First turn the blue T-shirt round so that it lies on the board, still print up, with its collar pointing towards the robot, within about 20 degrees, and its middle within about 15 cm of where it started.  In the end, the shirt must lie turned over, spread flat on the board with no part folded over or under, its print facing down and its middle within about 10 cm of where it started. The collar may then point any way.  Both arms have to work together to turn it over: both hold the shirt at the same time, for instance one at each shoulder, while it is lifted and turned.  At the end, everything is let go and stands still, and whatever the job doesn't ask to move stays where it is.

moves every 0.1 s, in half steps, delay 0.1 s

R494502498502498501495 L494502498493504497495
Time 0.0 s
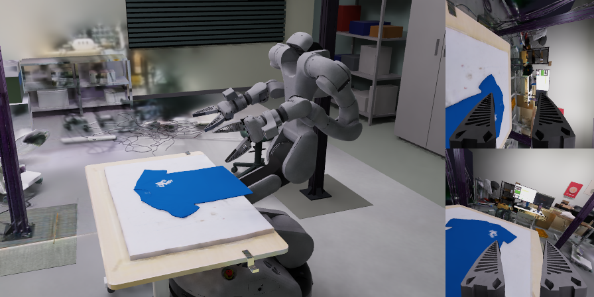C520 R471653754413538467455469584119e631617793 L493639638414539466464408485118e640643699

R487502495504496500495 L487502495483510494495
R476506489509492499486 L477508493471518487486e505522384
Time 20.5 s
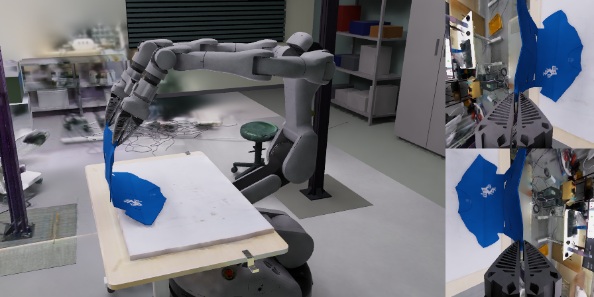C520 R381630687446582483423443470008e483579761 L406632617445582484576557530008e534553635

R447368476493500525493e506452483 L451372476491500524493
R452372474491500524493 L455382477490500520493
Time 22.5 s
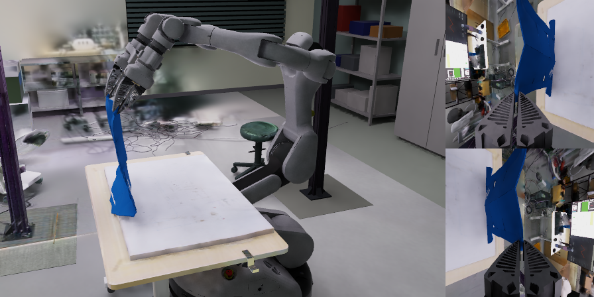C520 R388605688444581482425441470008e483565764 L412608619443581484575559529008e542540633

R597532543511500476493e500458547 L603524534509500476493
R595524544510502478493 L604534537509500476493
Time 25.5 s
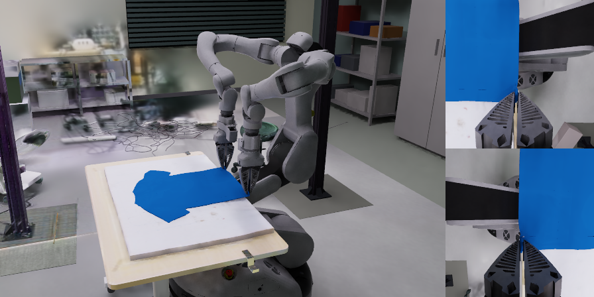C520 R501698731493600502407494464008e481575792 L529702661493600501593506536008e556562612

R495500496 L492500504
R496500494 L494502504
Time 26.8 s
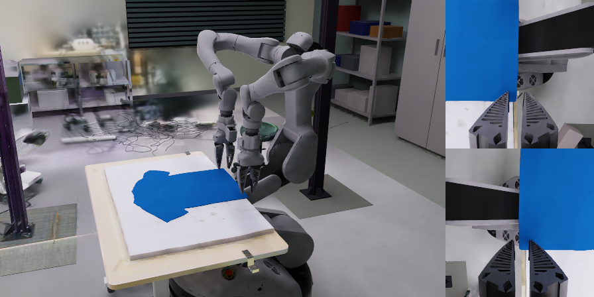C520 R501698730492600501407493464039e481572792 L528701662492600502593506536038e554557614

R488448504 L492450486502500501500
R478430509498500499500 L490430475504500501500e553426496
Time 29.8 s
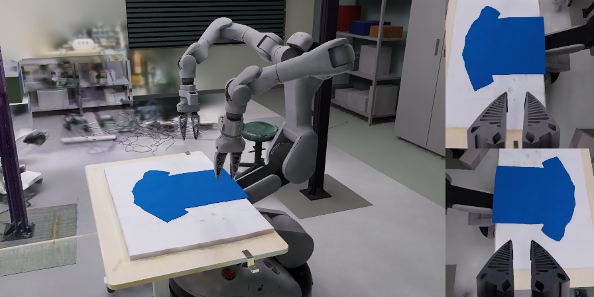C520 R462668742500598481407493464048e501562828 L505671628485597521593507536048e588543607

hold
hold
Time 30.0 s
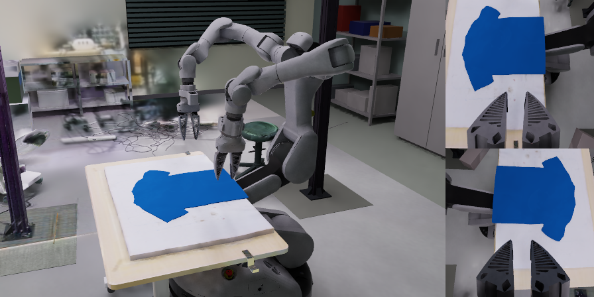C520 R462668742500598481407493464048e501562828 L505671627485597521593507536048e588543607

done
